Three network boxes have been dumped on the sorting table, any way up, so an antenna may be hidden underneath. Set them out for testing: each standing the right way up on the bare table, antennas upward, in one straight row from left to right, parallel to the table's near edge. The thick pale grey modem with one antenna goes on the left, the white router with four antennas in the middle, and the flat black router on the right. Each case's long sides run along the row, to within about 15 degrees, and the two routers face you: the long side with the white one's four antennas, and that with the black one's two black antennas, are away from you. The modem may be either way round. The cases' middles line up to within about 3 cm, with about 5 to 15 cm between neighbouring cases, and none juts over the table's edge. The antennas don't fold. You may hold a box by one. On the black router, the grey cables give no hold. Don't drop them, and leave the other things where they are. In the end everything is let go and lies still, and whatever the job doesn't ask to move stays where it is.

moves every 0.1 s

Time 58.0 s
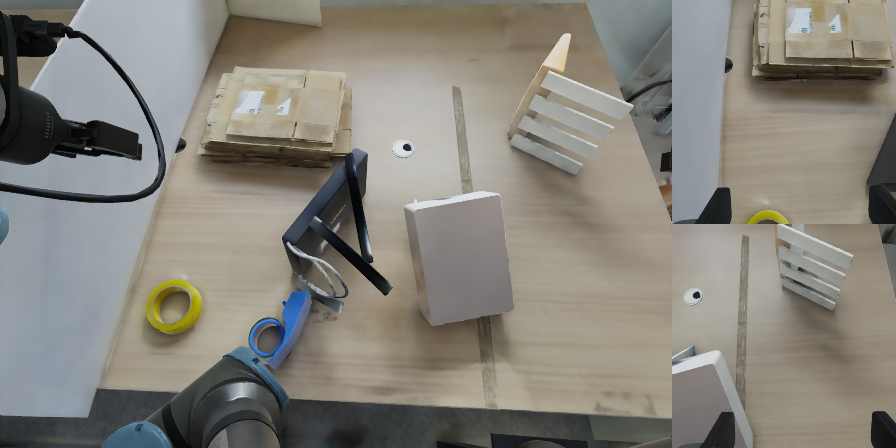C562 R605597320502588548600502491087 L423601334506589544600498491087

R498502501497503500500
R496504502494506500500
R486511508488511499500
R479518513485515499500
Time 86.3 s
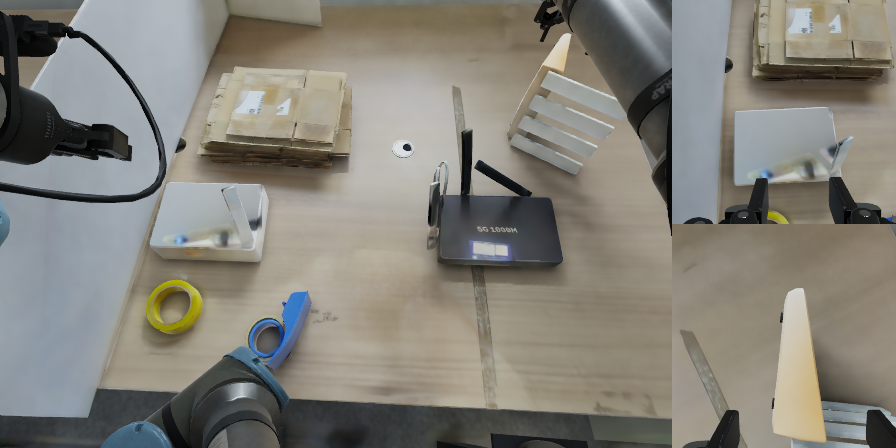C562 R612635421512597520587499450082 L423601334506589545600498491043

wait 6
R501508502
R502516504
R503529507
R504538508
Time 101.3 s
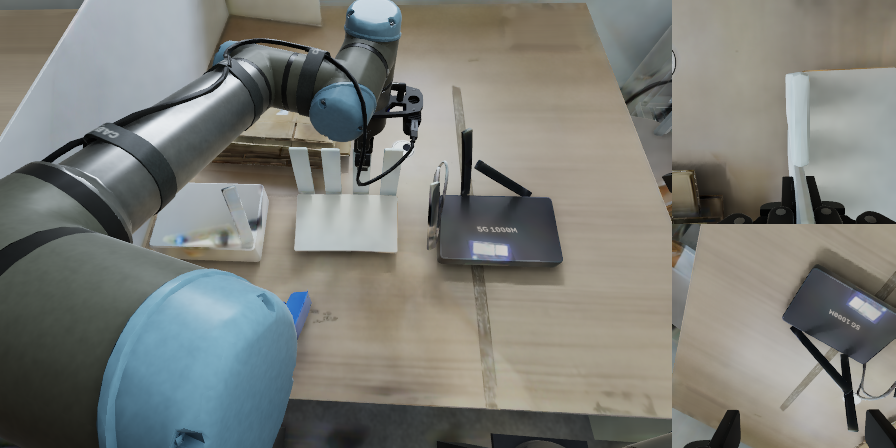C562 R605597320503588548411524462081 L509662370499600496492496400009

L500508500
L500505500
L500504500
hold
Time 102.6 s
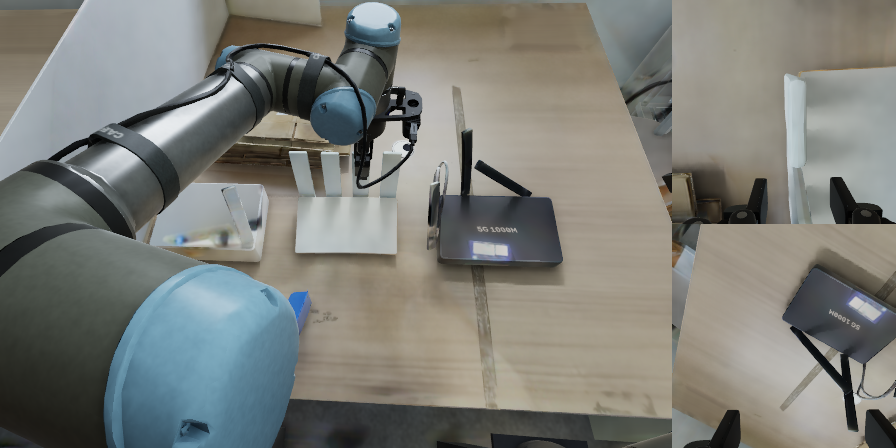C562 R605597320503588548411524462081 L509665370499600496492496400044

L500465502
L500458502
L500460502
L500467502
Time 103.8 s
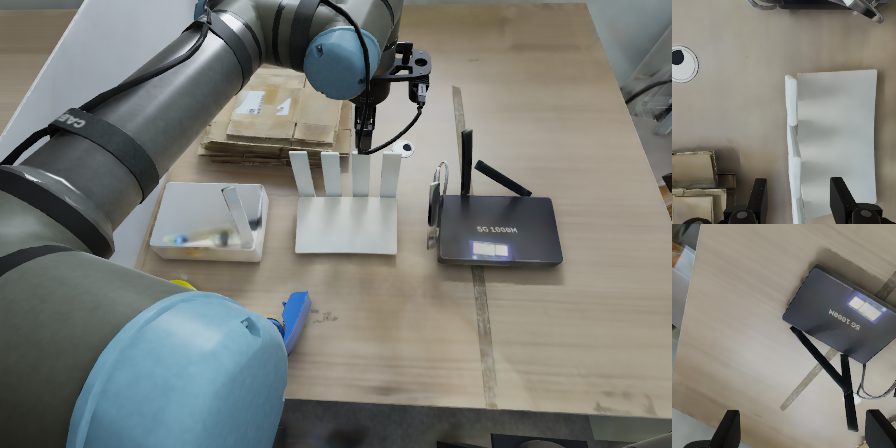C562 R605597320503588548411524462081 L510645371499600496492496400044

hold
hold
hold
hold
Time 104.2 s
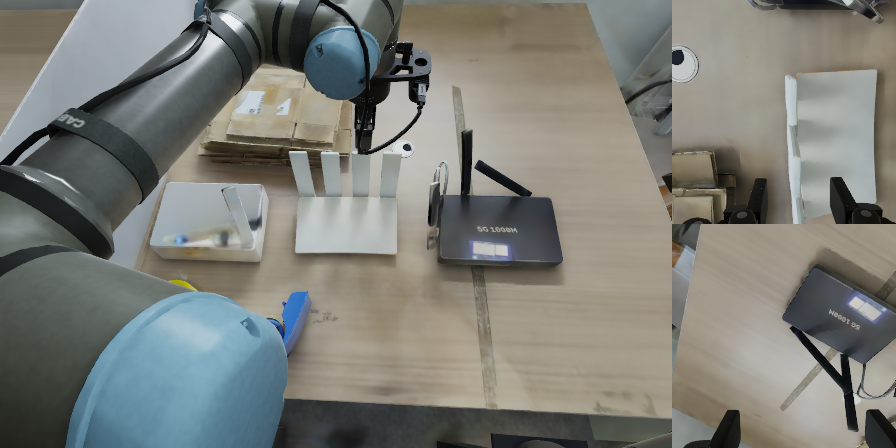C562 R605597320503588548411524462081 L510645371499600496492496400044

hold
hold
hold
hold
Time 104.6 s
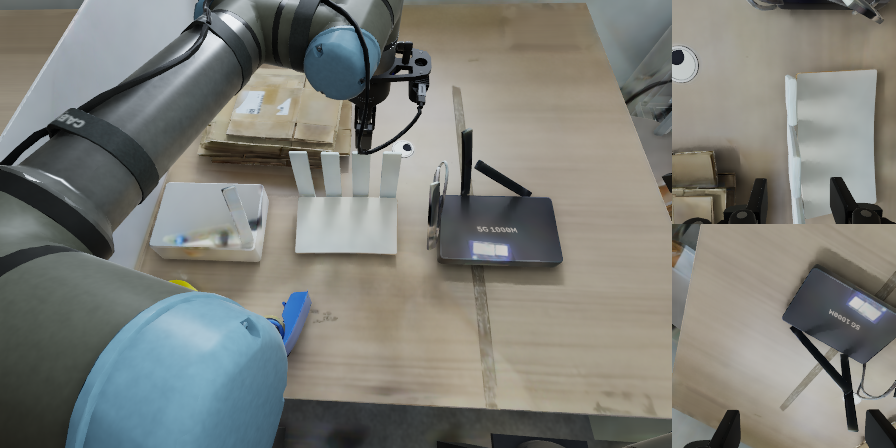C562 R605597320503588548411524462081 L510645371499600496492496400044

done
